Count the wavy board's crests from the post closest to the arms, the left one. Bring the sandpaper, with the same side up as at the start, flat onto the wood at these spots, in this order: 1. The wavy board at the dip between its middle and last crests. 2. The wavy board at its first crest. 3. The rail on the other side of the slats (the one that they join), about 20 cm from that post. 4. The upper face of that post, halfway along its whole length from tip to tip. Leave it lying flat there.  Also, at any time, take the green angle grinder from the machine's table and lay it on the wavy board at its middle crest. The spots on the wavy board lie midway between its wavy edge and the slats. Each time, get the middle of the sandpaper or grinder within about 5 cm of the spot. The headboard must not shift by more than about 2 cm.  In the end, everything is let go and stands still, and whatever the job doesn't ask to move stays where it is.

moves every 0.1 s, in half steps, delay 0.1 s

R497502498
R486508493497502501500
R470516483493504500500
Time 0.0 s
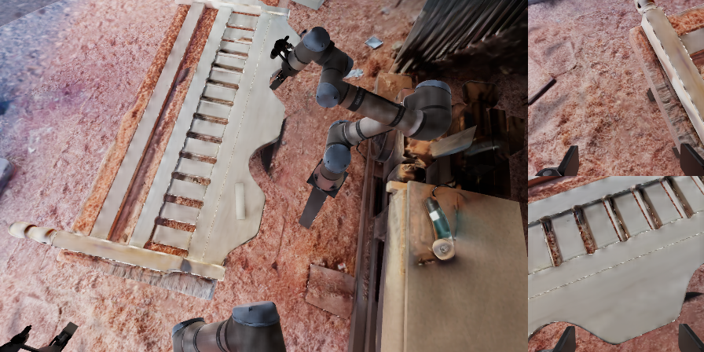C565 R514731464461588526553499585088 L357733227462588526554499584087

R451528473488508500500
R431540459484512499500
R412552445479516498500
R399564429475520498500
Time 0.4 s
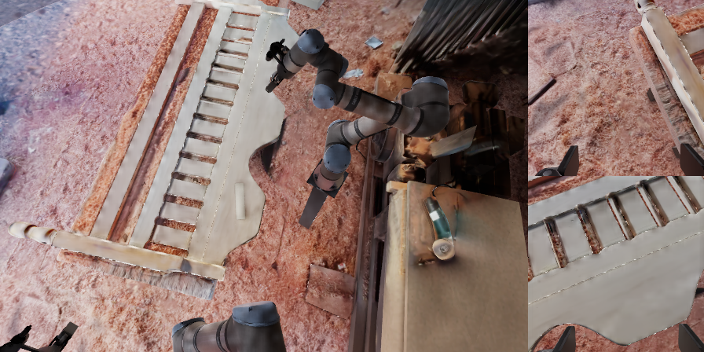C565 R510733462462589524555502583088 L357733227462588526554499584087

R386576411473524497500
R377588393472528496500
R373598376469530492500
R374608357469534492500
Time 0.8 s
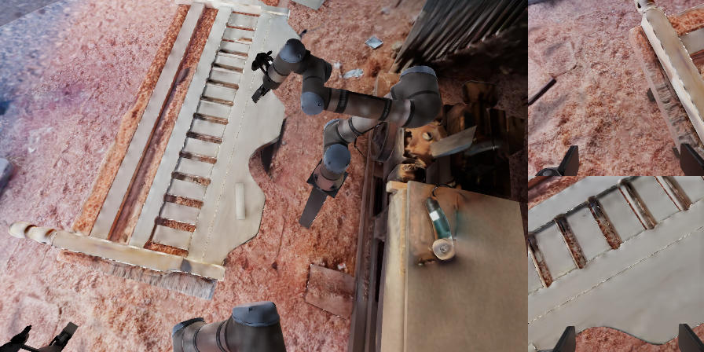C565 R495742452465592517563511577088 L357733227462588526554499584087

R377616341469536489500
R386624324471538486500
R396632312472540484500
R410636302473540482500
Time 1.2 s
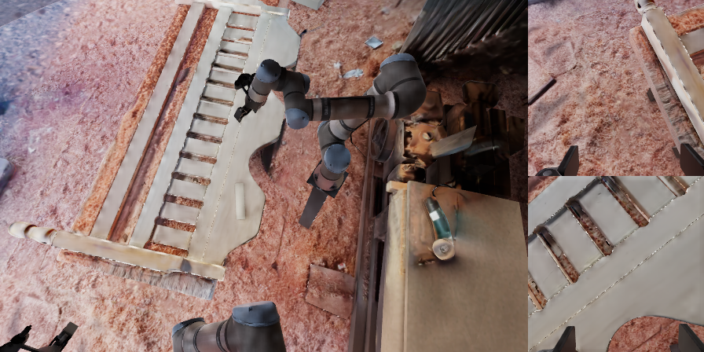C565 R482754436470595510573516566088 L357733227462588526554499584087

R427640294477542480500
R444640291480542480500
R462640291484544480500
R478638297487542480500
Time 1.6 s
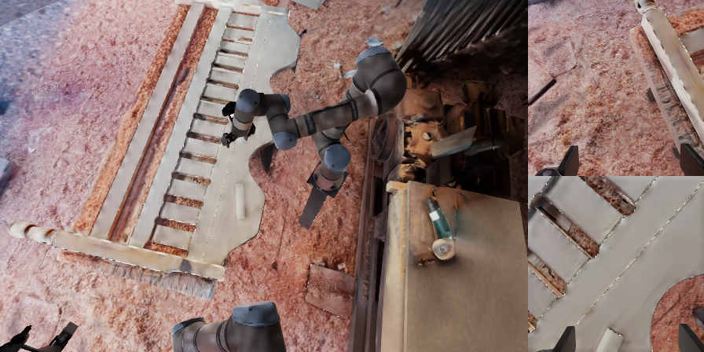C565 R470772409479598503586516549088 L357733227462588526554499584087

R494636302492542480500
R507630314494540480500
R519624326498538482500
R527614343499536483500
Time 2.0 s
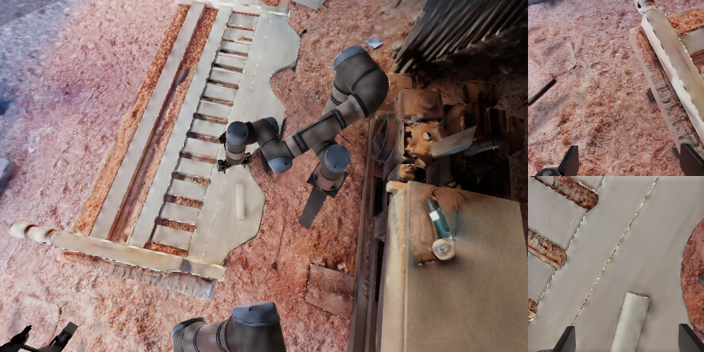C565 R468789385488599502594510532088 L357733227462588526554499584087

R533602359502532487500
R534590379502528489500
R533576399502524489500
R528562420503518492500
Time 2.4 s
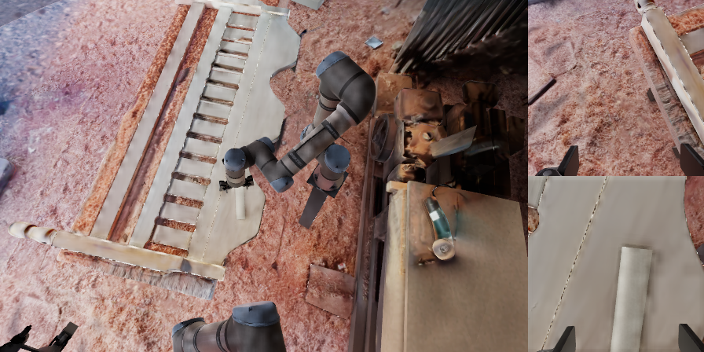C565 R472801368495600503598504519088 L357733227462588526554499584087

R521544442502514494500
R514528464502508497500
R509516479
R505510489
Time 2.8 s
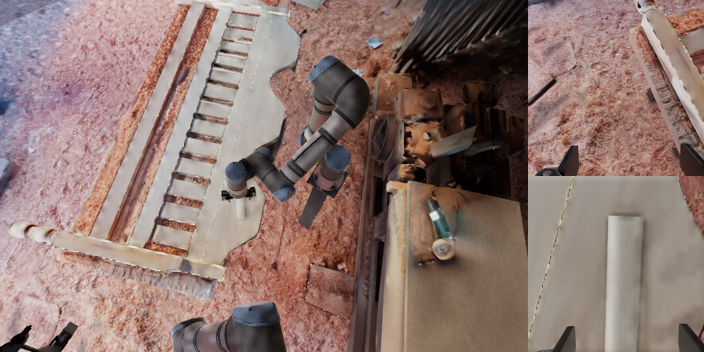C565 R474807360498600504599502513088 L357733227462588526554499584087

R503506495
hold
hold
hold
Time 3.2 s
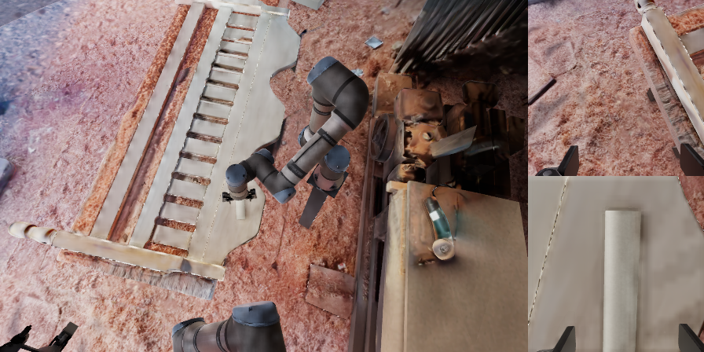C565 R475808359498600505599501512088 L357733227462588526554499584087

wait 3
R495518508500502500500
R489564524499504502500
R486606543498508503500
R487616549498508503500
R491592539499506502500
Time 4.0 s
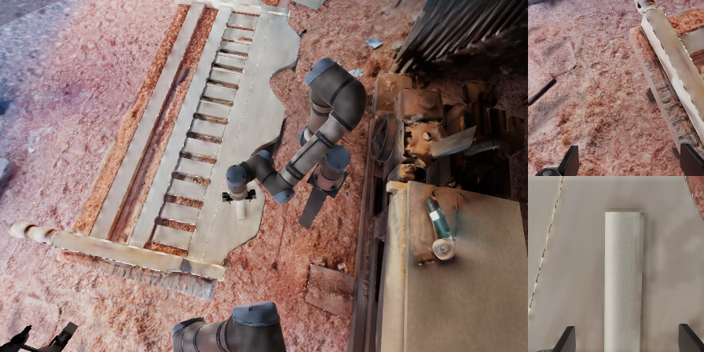C565 R474813360498600505599502511088 L357733227462588526554499584087

R496560528
R496532517
R499516509
R499508504
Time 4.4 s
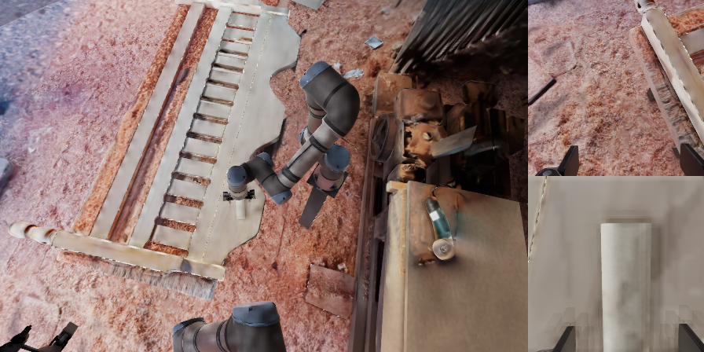C565 R473823365497600504600503509088 L357733227462588526554499584087

R501504503
hold
hold
hold
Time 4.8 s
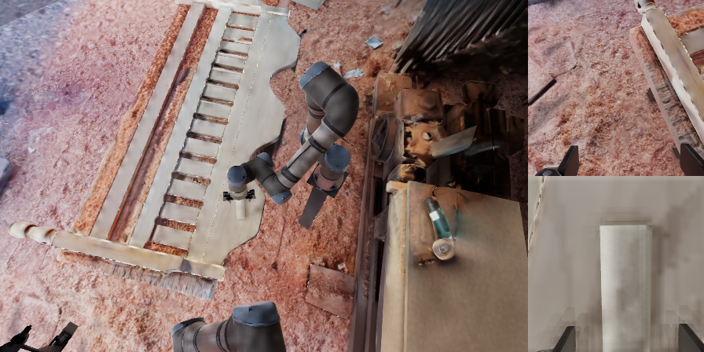C565 R473824365497600504600503509088 L357733227462588526554499584087

hold
R500498500500500500460
R499498502500500500460
R499498502500500500460
hold
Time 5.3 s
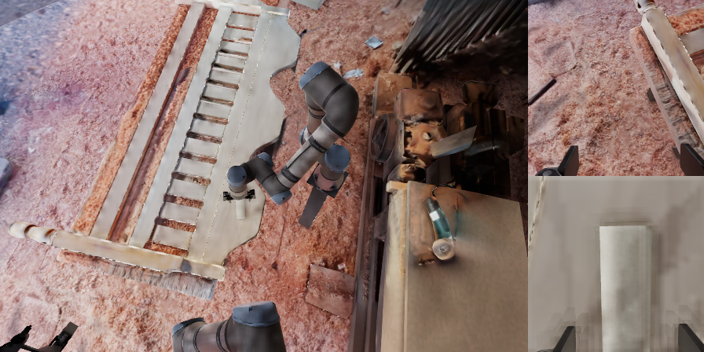C565 R473824366497600504600502509079 L357733227462588526554499584087

R498498499500500500460
R498498499499500502460
R498500499500500500460
R498500499500500500460
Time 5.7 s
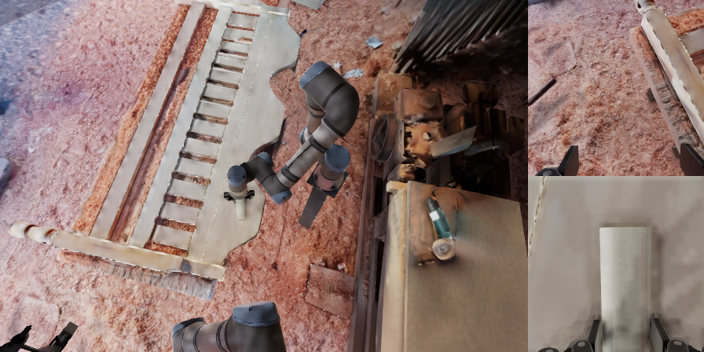C565 R473824366497600504600502509048 L357733227462588526554499584087

R500500500500500500462
R500500500500500500462
R500500500500500500462
hold
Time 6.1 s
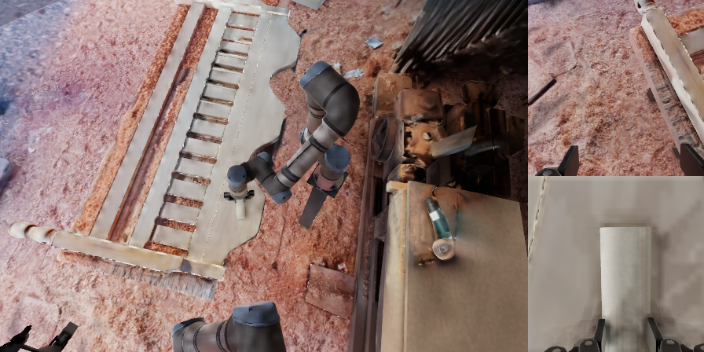C565 R473824366497600504600503509039 L357733227462588526554499584087

R500488500
R501476498
R501464498
R501456498
R501462498
R501474498
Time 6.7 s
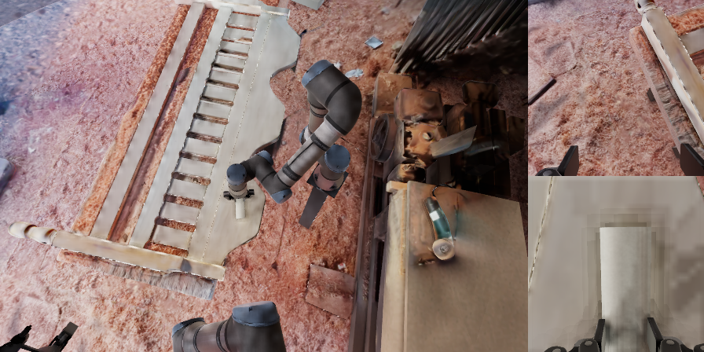C565 R473821366497600504600503509039 L357733227462588526554499584087

R501484498
R501492498
R501496498
hold
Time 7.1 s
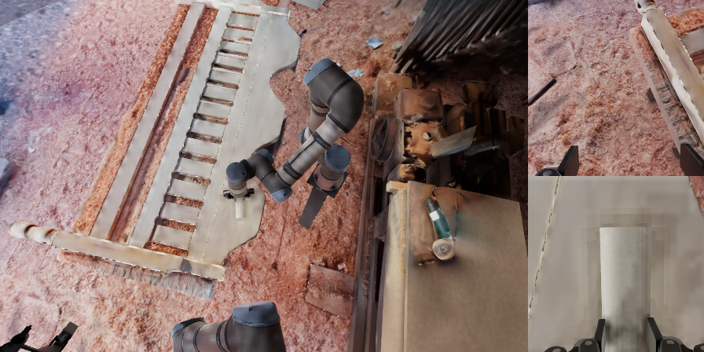C565 R473818366497600504600503509039 L357733227462588526554499584087

R497498505
R481496521
R458492549500504500490
R429486587498506499490
R403482630499508497490
R382478676498510496490
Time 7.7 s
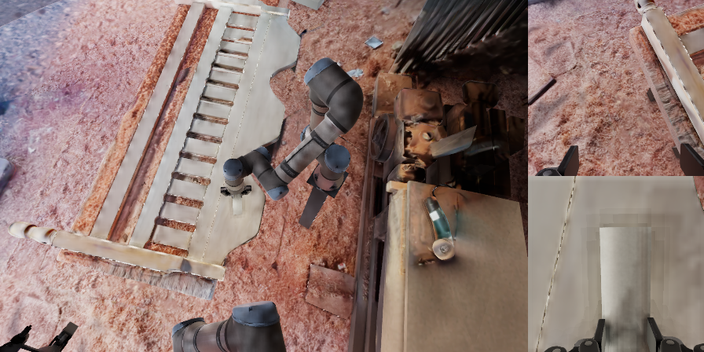C565 R469816371497600504600503507039 L357733227462588526554499584087

R371474726498512496490
R399480687499510497490
R401478727498510499490
R409478770497512498490
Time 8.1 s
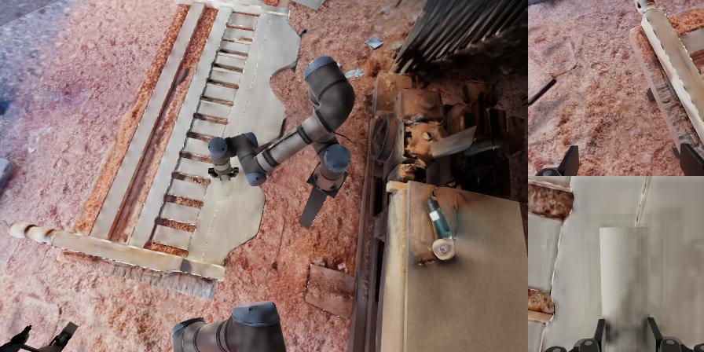C565 R454813393498600504600501503039 L357733227462588526554499584087

R431482725498510499490
R441480777497512498490
R463486710498508499490
R475484768498510499490
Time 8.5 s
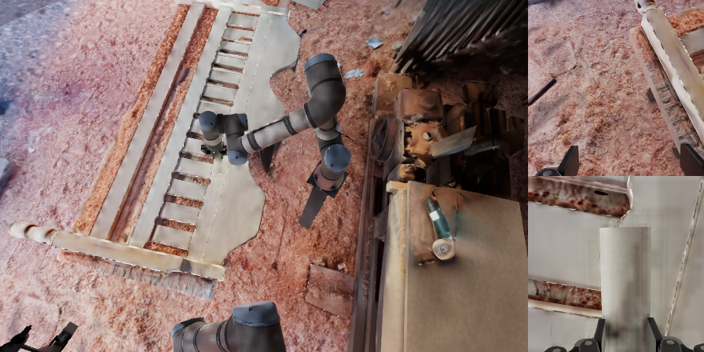C565 R445810422499600503600501498039 L357733227462588526554499584087

R488490708498508499490
R505488773497510501490
R511492713497508501490
R534490776497510501490
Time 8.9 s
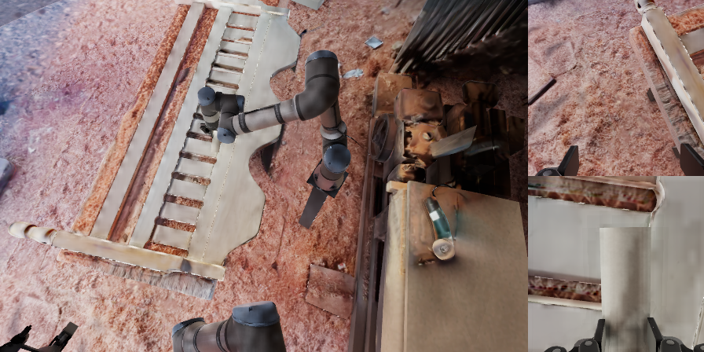C565 R442808450499600502600501495039 L357733227462588526554499584087

R534492714497508501490
R564490774497510501490
R556494709497508501490
R591492763497510501490
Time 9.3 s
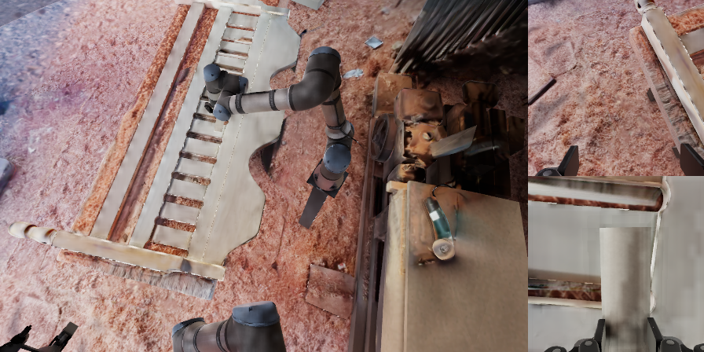C565 R446807480499600501600501491039 L357733227462588526554499584087

R575496700500506500490
R610496744499508502490
R590498683500506500490
R625498721499508502490
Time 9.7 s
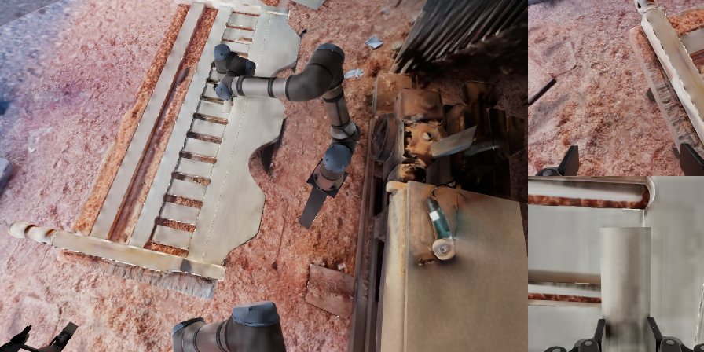C565 R456805507498600501599502488039 L357733227462588526554499584087

R654498735499510502490
R631498691499508502490
R647498692499508502490
R648500676499508502490
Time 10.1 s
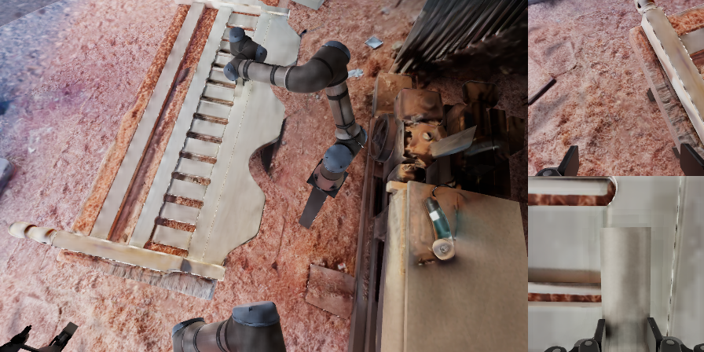C565 R471804533498600501599502484039 L357733227462588526554499584087

R643500658499506502490
R617502624
R582504583
R550504547
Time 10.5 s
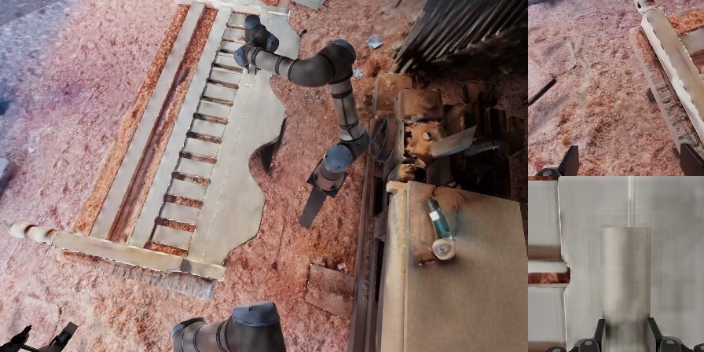C565 R487804552497600500598503481039 L357733227462588526554499584087

R527504525
R514504512
R508506505
R505506503
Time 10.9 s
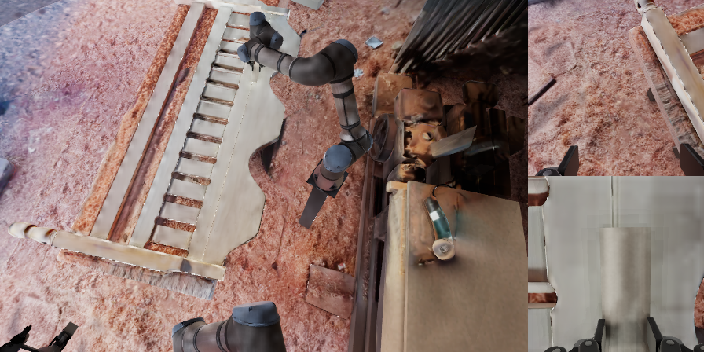C565 R491804556497600500598503481039 L357733227462588526554499584087

R503506502
R502504501
hold
hold
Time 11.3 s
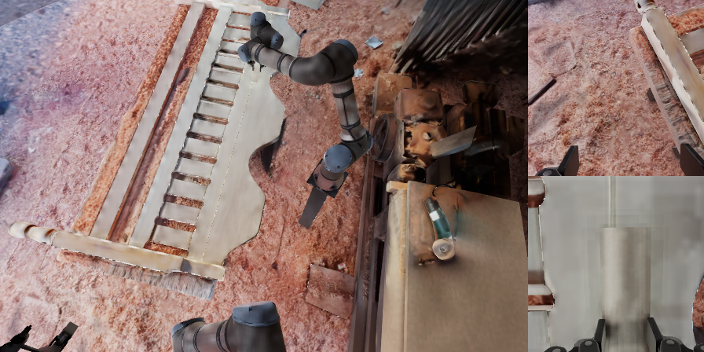C565 R492804556497600500598503481039 L357733227462588526554499584087

hold
R498508499
R499516497
R501524496
R501528496
R502528497
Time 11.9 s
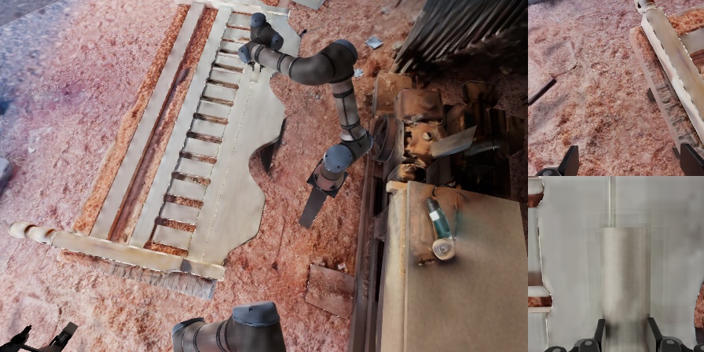C565 R492806557497600500598503481039 L357733227462588526554499584087

R502526497
R502522497
R501520496
R499518497
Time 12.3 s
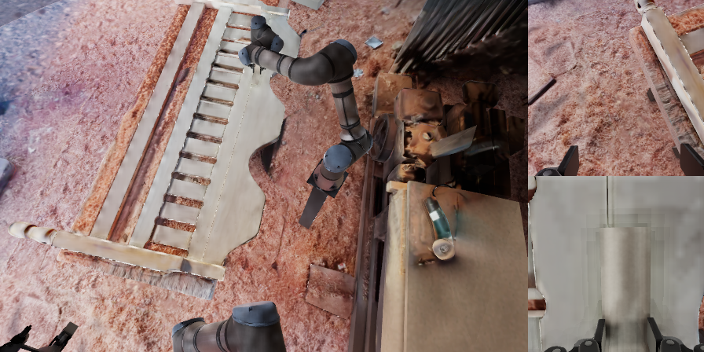C565 R492809556497600500598503481039 L357733227462588526554499584087

R499518497
R499516497
R499516497
R499514497
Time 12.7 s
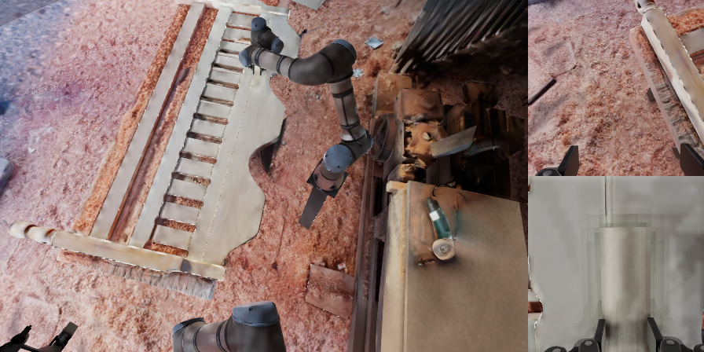C565 R492811556497600500598503481039 L357733227462588526554499584087

R499514497
R499512497
R499510497
R499510497
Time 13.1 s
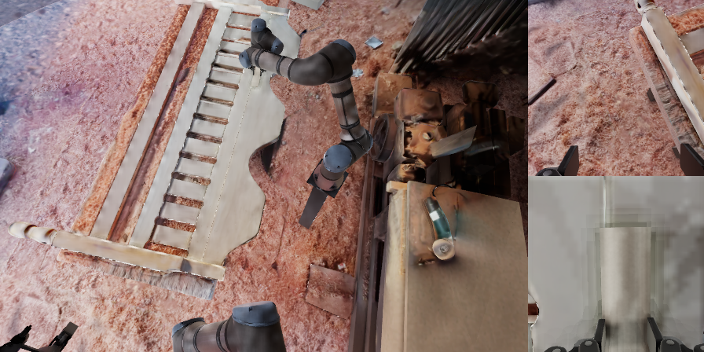C565 R492813556497600500598503481039 L357733227462588526554499584087

R499510497
R498510499
R498510499
R498508499
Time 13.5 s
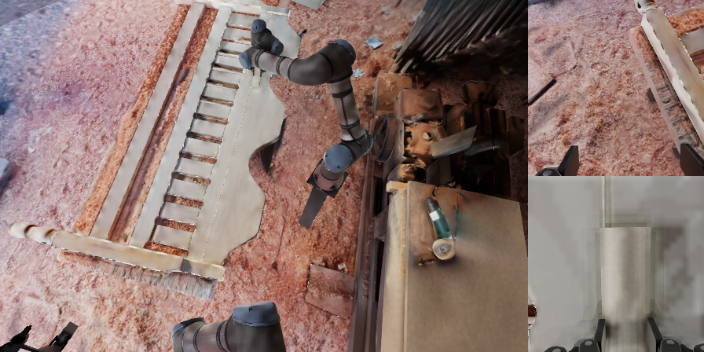C565 R492814556497600500598503481039 L357733227462588526554499584087

R499508497
R499508497
R499508497
R499508497
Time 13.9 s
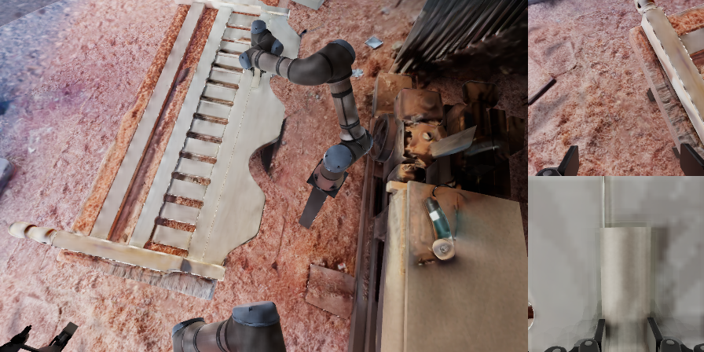C565 R492815556497600500598503481039 L357733227462588526554499584087

R499508497
R499506497
R499504497
hold
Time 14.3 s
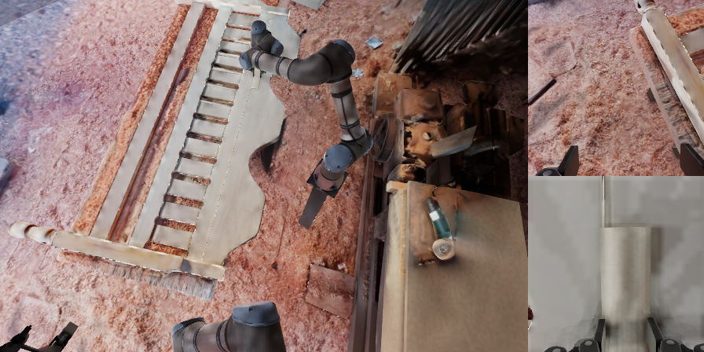C565 R492815556497600500598503481039 L357733227462588526554499584087

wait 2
R499490497
R501478498
R501466498
R501454498
R499456502
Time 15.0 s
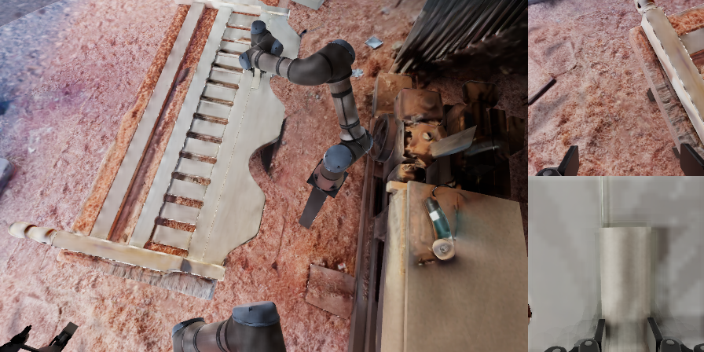C565 R492815555497600500598503481039 L357733227462588526554499584087

R499464502
R499476502
R499484502
R499488502
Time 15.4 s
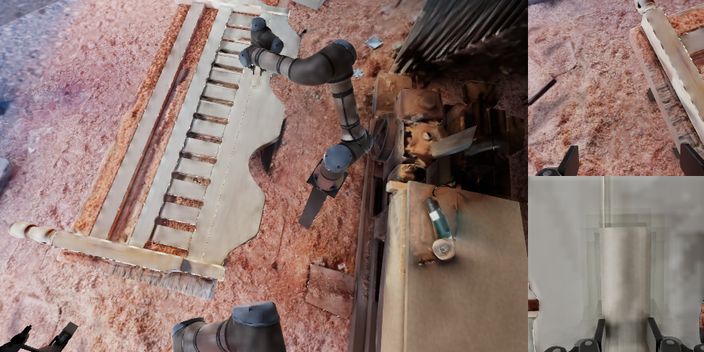C565 R493811555497600500598503481039 L357733227462588526554499584087

R499490502
R499494502
hold
hold
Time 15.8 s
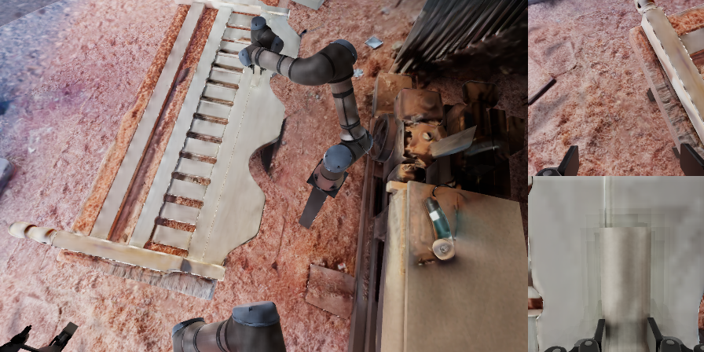C565 R492810556497600500598503481039 L357733227462588526554499584087

hold
R493502493
R470502473
R434504440
R393506397
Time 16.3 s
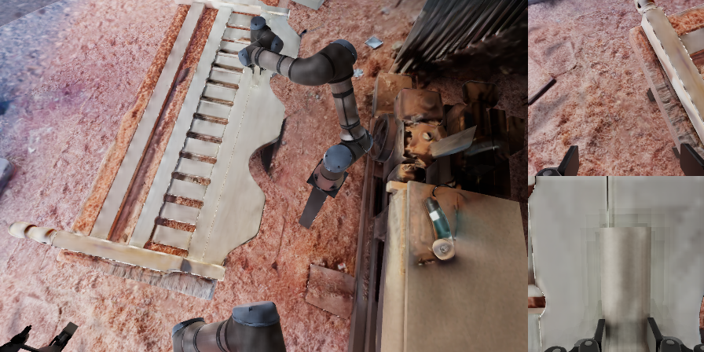C565 R491809555497600500598503481039 L357733227462588526554499584087

R354508347
R325508297499500497490
R357506327
R346508289
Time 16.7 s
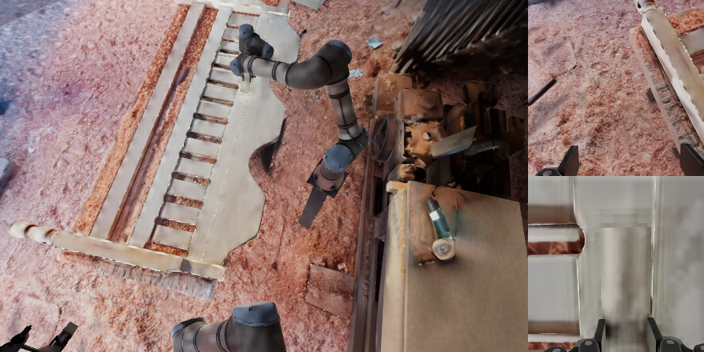C565 R475810539497600500598503481039 L357733227462588526554499584087

R339510249
R373508292
R367510243
R408508305
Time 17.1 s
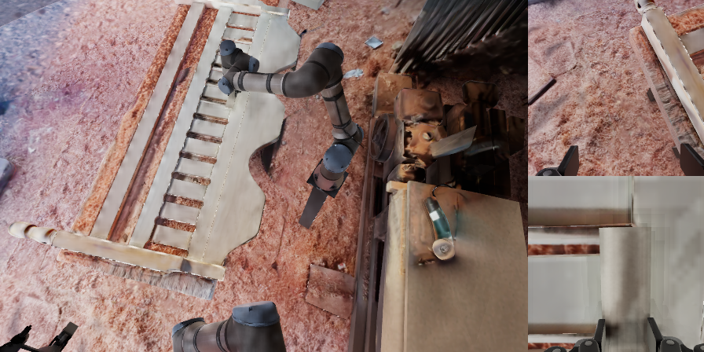C565 R458810516498600500598502481039 L357733227462588526554499584087

R400512251
R430510308
R425512245
R449510301
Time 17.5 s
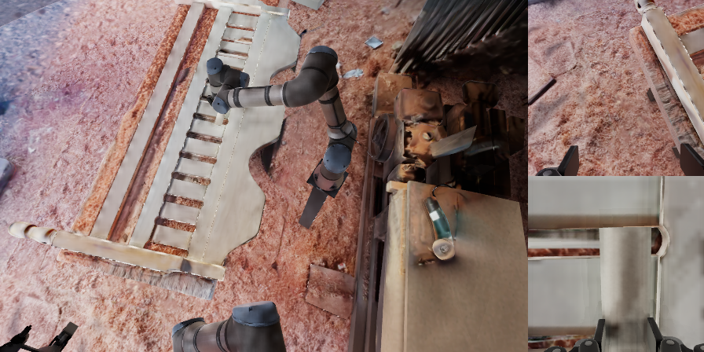C565 R445811486498600500598502481039 L357733227462588526554499584087

R451512239
R470510298
R478514239
R487512300
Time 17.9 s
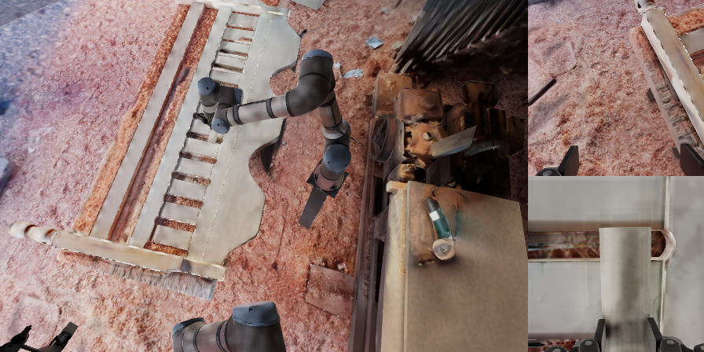C565 R438812458498600500598502481039 L357733227462588526554499584087

R502514245503500499490
R523518206
R525516258
R548518233
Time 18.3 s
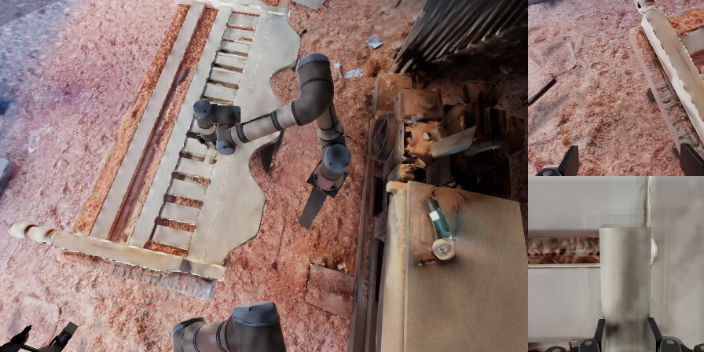C565 R437813433498600500598502481039 L357733227462588526554499584087

R570520225
R562516285
R582518276
R597518283
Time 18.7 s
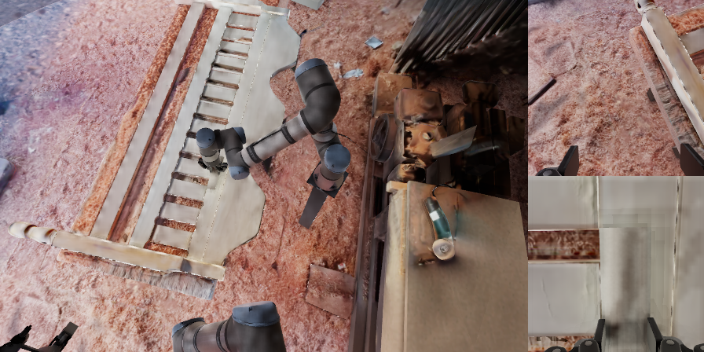C565 R444815397498600501598502481039 L357733227462588526554499584087

R610520285501500503490
R616520298
R611518327
R597516363
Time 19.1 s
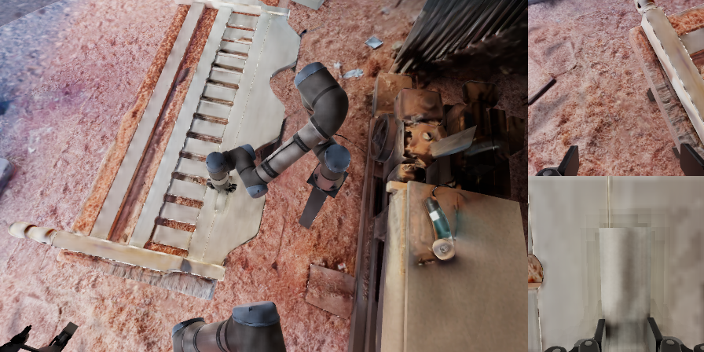C565 R455817371497600501598503481039 L357733227462588526554499584087

R574512402
R549510439
R529506466
R515504484
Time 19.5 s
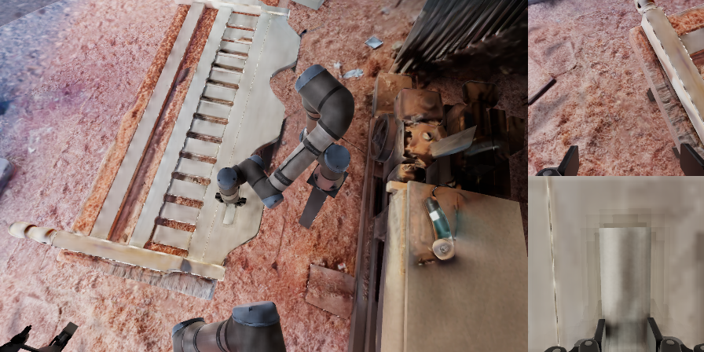C565 R465819357497600501598503481039 L357733227462588526554499584087

R509504494
R505502496
R503502499
hold
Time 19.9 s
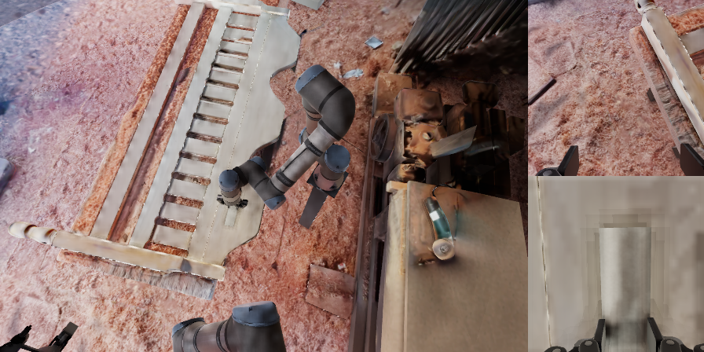C565 R466819356497600501598504481039 L357733227462588526554499584087

R502510501
R499518502
R499522502
R499526502
R499526502
